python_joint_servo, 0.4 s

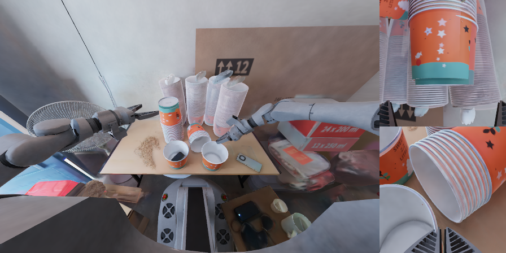R joints 6 -67 -103 -95 56 -23 40, 366 -158 138, 12 60 -79, 90 -40 -16, 4. L joints 115 54 -39 -133 120 -23 14, 383 258 392, 84 -48 -26, 50 87 1, 119. Base. Camera -110 22 708, 74 2 -67, 1 -100 -1
right.servo_j([0.102, -1.168, -1.795, -1.662, 0.984, -0.406, 0.691])
right.gripper.move(0.004)
left.servo_j([2.002, 0.947, -0.684, -2.321, 2.095, -0.405, 0.251])
left.gripper.move(0.119)
base.move(0.000, 0.000, 0.000)

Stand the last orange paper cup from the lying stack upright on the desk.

right.servo_j([0.097, -1.163, -1.797, -1.653, 0.979, -0.394, 0.698])
right.gripper.move(0.016)
left.gripper.move(0.120)
